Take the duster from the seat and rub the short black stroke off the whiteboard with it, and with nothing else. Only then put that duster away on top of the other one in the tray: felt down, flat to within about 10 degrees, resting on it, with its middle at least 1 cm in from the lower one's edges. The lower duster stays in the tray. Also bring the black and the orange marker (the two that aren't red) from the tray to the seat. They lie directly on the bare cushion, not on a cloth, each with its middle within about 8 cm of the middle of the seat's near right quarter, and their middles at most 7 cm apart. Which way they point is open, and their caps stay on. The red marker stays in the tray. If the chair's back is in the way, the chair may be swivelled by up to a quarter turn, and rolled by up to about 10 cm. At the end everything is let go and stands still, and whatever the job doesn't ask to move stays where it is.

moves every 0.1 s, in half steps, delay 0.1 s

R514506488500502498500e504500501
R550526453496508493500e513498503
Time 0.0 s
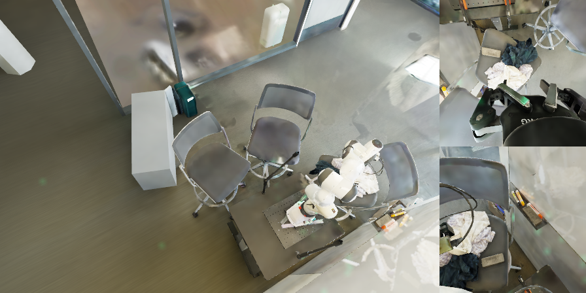C561 R755914442508599509467494594088e661818361

R599554400492514485500e528498506
R640588339489520480500e545498508
R652616288486522477500e559498506
R606592341490516484500e547498505
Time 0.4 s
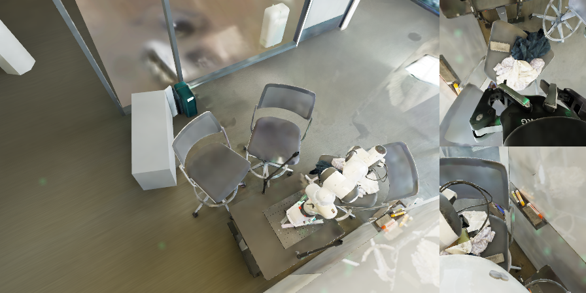C561 R773923422518598504476501597088e665818362

R586600327488512484500e549500500
R569604317488508482500e550502496
R552616290487508480500e553504491
R525620288492506483500e554504487
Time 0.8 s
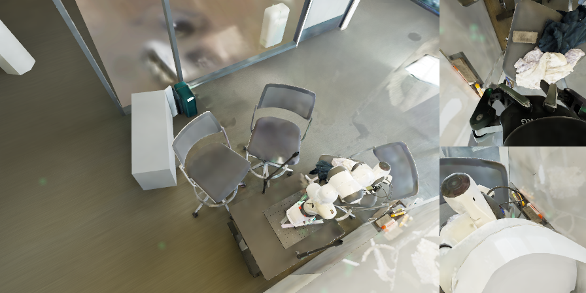C561 R786939392526596495482510598088e674818362

R494610322495504487500e550506486
R477586370498500490500e538506487
R475556424501498494500e524504490
R484526467e511502493
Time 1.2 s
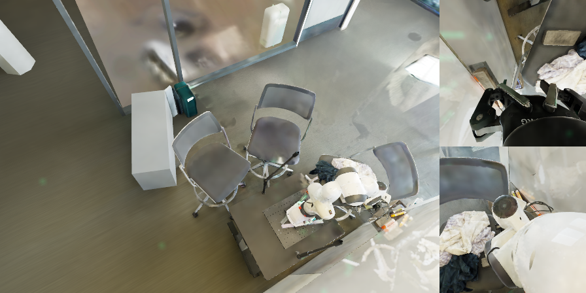C561 R785955367531595492484513598088e681818360

R494506491
hold
R500496500
hold
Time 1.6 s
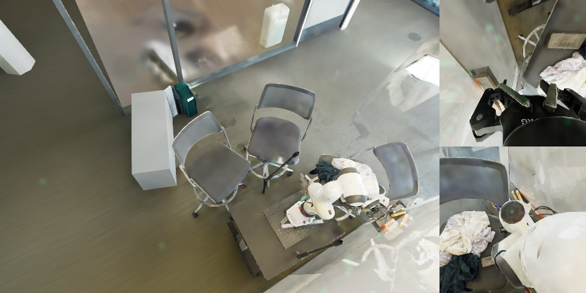C561 R784956366531595493485513598088e682819360

hold
hold
hold
hold
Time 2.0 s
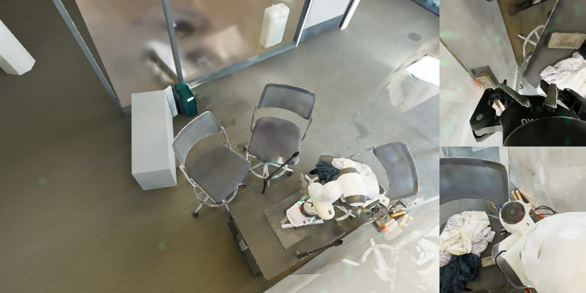C561 R784956366532594493484513598088e682819359

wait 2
R499496502
R499496502
R499496502
hold
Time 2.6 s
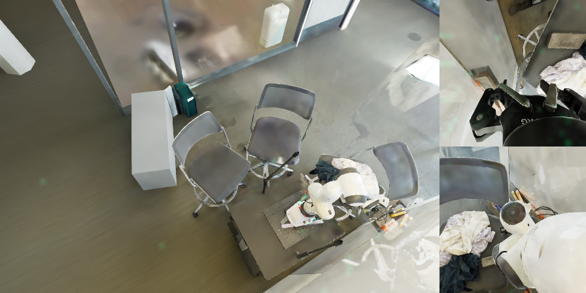C561 R784956366532594493484513598088e682819359

hold
hold
hold
R516512500500502500460
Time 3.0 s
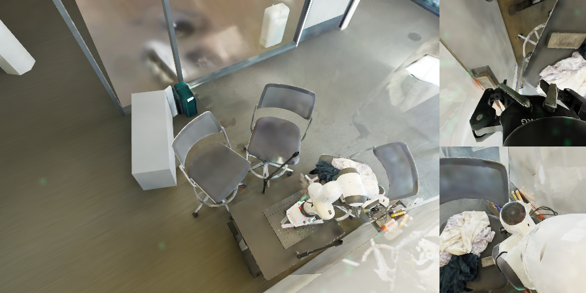C561 R784955366533594493484512598088e682819359

R535524500500502500460
R555538499500502498460
R576550498500500498460
R587558495500500498460
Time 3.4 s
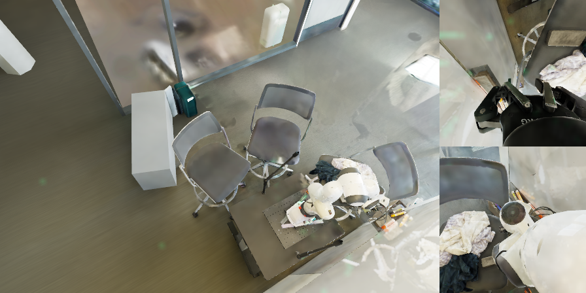C561 R787957367534594494485512598059e686820360

R591560492500502498460
R584550492500502498465
R578538491500502498474
R569528496500500498483
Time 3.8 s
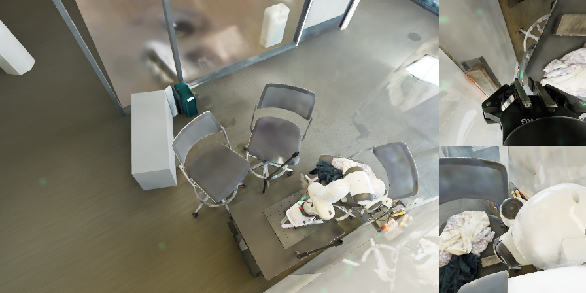C561 R797962366535593494486512598023e696822363

R564520499500498500492
R563518503
R563518503499494502500
R565518505499492502500
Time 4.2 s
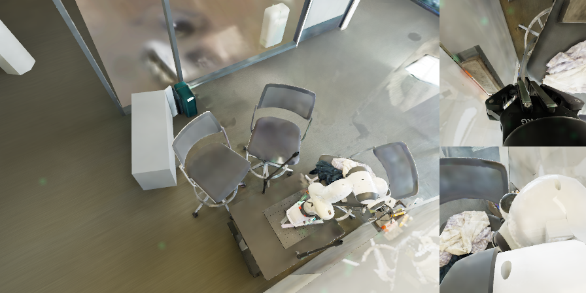C561 R804962367537593494485512598014e701824364

R567522506499492502500
R570522508499492504500
R573524511497492505500
R578524516499490504500
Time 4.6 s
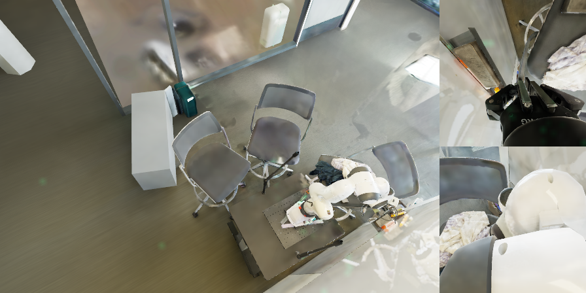C561 R810961369537593495482512598014e705826364

R580524518499490504500
R579524520499490504500
R577524522499492504500
R574524525499492504500
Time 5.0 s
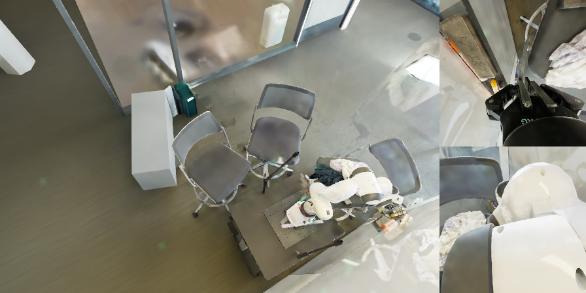C561 R819961372538593496478513597014e710829364

R574524525501492504500
R573524528501490504500
R571526530501490506500
R570526533501492506500
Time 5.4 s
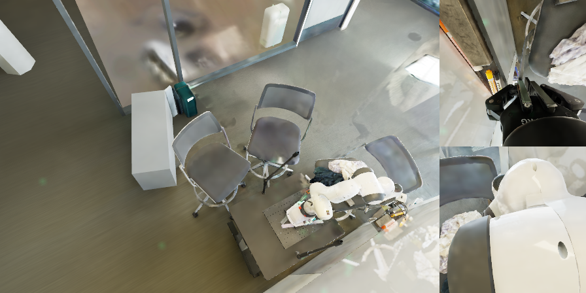C561 R827961376538593497475514596014e715832365

R568526535501492506500
R569526537501492504500
R567526539503490503500
R563526538503492503500
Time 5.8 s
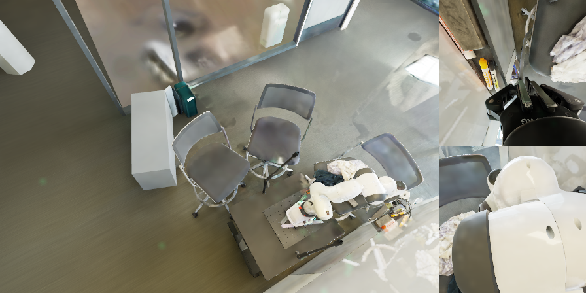C561 R834961380538593498472514595014e719835366

R556528538503492505500
R546528530501494506500
R539528524501494506500
R528528514501496506500
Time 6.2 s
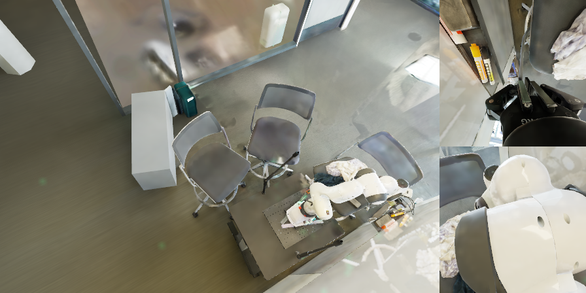C561 R840961385538592499469514594014e722838367

R519528510501496506500
R485518499505504505525
R459508493508512506525
R448504490508514506523
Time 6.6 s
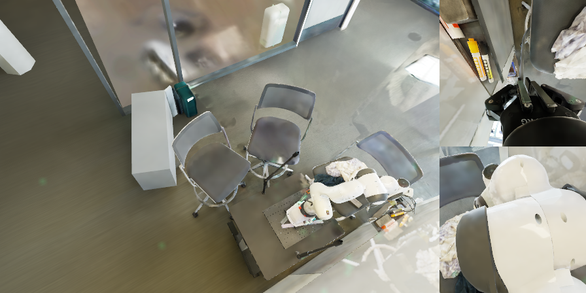C561 R840961385538593499470513594025e722837367

R418474499512526505540
R391446510517538502540
R407452514515530503540
R429468511511520502538
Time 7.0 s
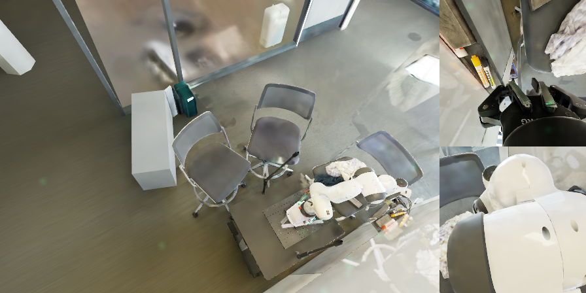C561 R831956385537593499483508598059e716833367

R456490505507510502529
R475508498503506503521
R487516497503504503512
R492516500
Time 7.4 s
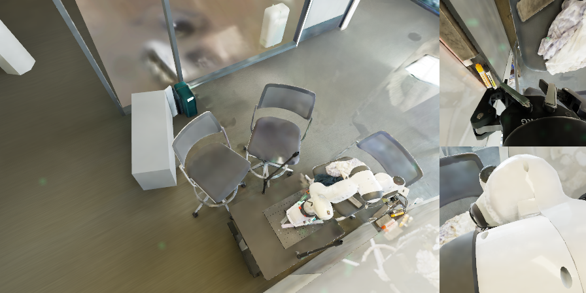C561 R826953386537593499486506599088e709829367

R495514503
R499508504
R503506503
R504504501
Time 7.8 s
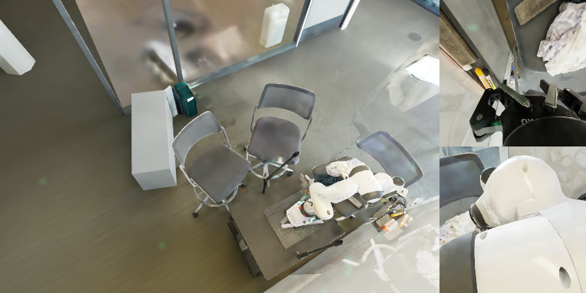C561 R824954386536593500488505599088e709829367

R506504501
R506504499
R504502499
R504502501
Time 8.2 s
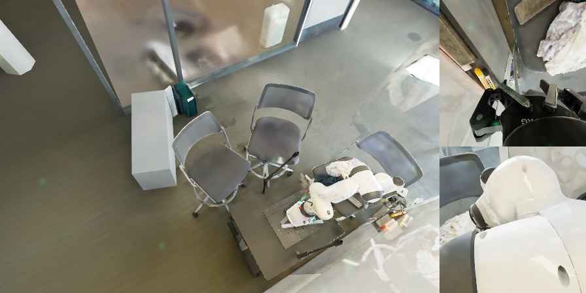C561 R825954386536593500488505599088e710829367

R504500501
R504498501
R504498501
R504498501
R504498501
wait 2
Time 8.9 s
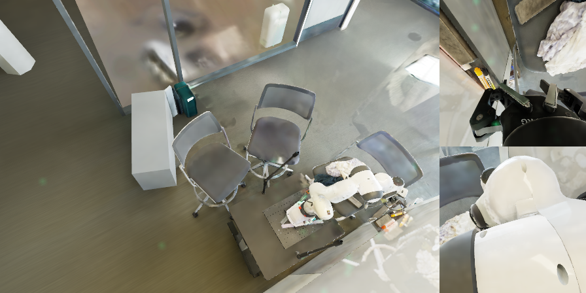C561 R825954386536593500487505599088e710829367

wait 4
R494504501500504502500e500500500
R483516504503510505500e500500502
R465532508508522508500e499500506
R443550512512536514500e499500513
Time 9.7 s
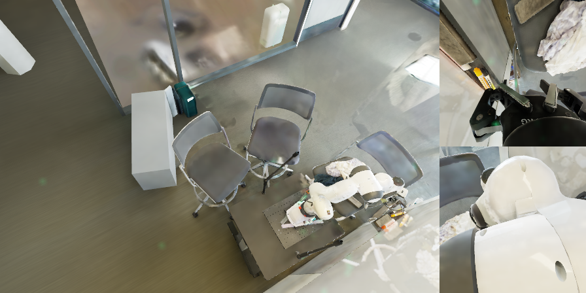C561 R825956386535594500490504599088e711830368

R419566513515550519500e496500517
R399574514515560521500e495498520
R385578511514568523500e491496523
R376578505512574524500e489496523
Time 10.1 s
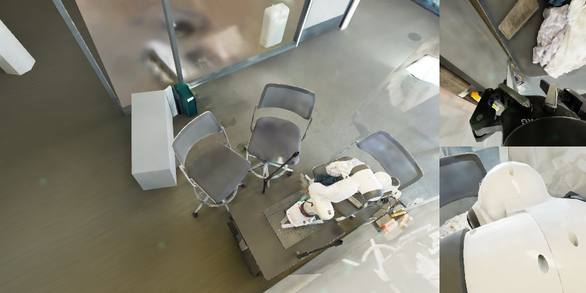C561 R814967389527596500516496599088e712830371

R370576500510578524500e487496524
R370570497508578523500e487494522
R375562493505576521500e485494522
R383552491503570520500e484494520
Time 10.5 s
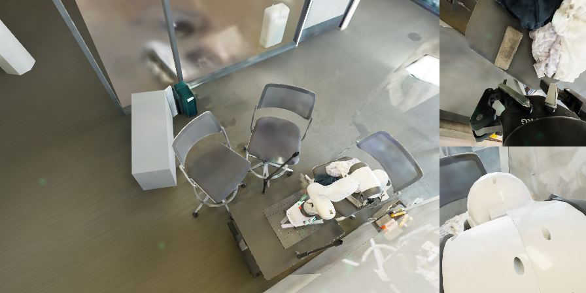C561 R797979390515599497552495585088e712831375

R396542488500562516500e485494516
R413530488499550515500e486494512
R436518489498536511500e487494505
R456508490499524506500e488492501
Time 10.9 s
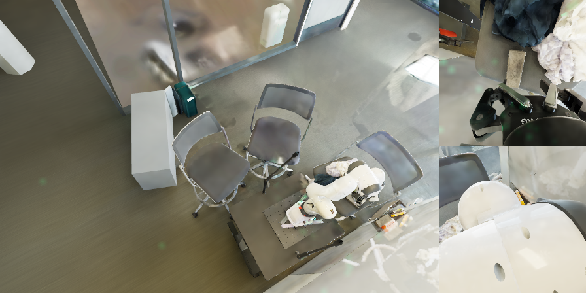C561 R785985390507600495572499570088e711831377

R471500493499514504500
R478498493499510504500
R480496495499508502500
R481496496499506502500
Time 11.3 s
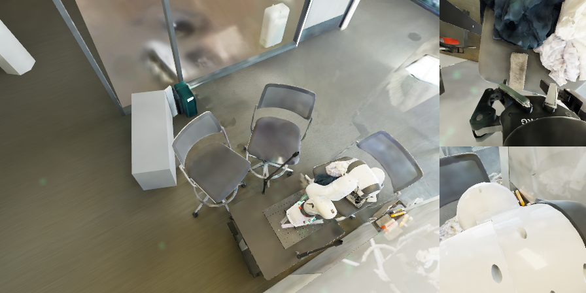C561 R784986389506600495574499567088e711831378

R479496497499506502500
R481496498
R487494497
R491492498
